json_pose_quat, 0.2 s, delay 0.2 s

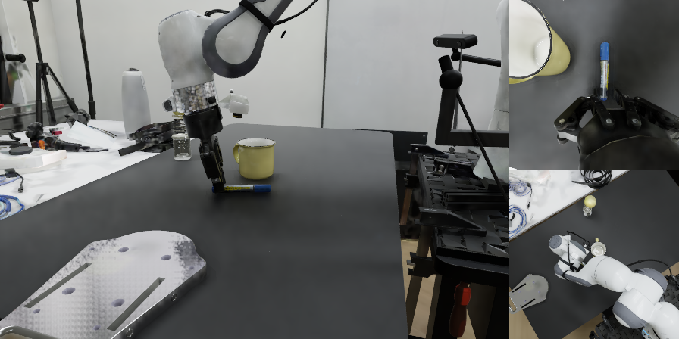R 587 196 23, -20 -11 -97, -38 92 -3, 44. Camera 255 865 283, 34 -90 -29, -94 -35 0
{"arm": {"position": [0.587, 0.196, 0.023], "rotation": [0.110, 0.192, -0.975, 0.036], "gripper": 0.044}}

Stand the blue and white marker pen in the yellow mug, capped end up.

{"arm": {"position": [0.580, 0.194, 0.024], "rotation": [0.114, 0.193, -0.974, 0.035]}}
